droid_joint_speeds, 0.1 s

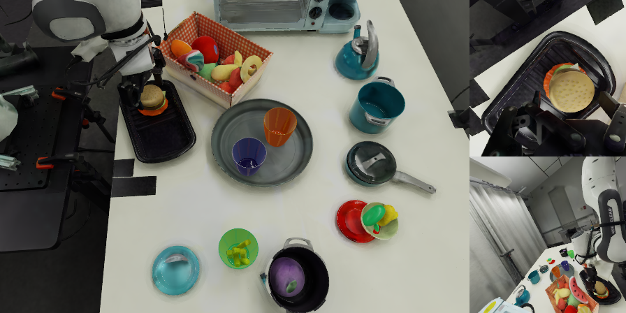R joints 7 11 1 -156 -1 167 40, 384 53 56, -2 0 -100, 52 86 -1, 88. Camera 559 -465 692, 4 45 -89, 100 -9 0

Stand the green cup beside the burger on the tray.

[-0.14, -0.24, -0.19, 0.08, 0.21, -0.29, -0.52, 0.00]
